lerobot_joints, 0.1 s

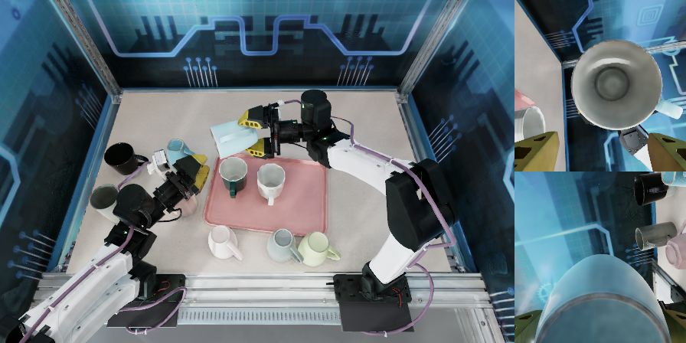R joints 28 99 66 22 -62 91, 327 37 269, -1 100 -9, -20 -9 -98, 75. L joints -22 41 13 31 21 -83, 250 135 249, 73 -68 4, -14 -8 99, 60. Camera -115 0 850, 50 1 -87, 0 -100 -1
{"right_j1.pos": 28.0, "right_j2.pos": 99.5, "right_j3.pos": 65.7, "right_j4.pos": 21.6, "right_j5.pos": -62.1, "right_j6.pos": 90.5, "right_grip.pos": 80, "left_j1.pos": -22.5, "left_j2.pos": 41.0, "left_j3.pos": 13.0, "left_j4.pos": 31.5, "left_j5.pos": 20.9, "left_j6.pos": -82.9, "left_grip.pos": 65}

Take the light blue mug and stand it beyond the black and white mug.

{"right_j1.pos": 28.0, "right_j2.pos": 98.4, "right_j3.pos": 67.0, "right_j4.pos": 24.3, "right_j5.pos": -64.1, "right_j6.pos": 90.2, "right_grip.pos": 56, "left_j1.pos": -22.5, "left_j2.pos": 41.0, "left_j3.pos": 13.0, "left_j4.pos": 31.5, "left_j5.pos": 20.9, "left_j6.pos": -82.9, "left_grip.pos": 65}
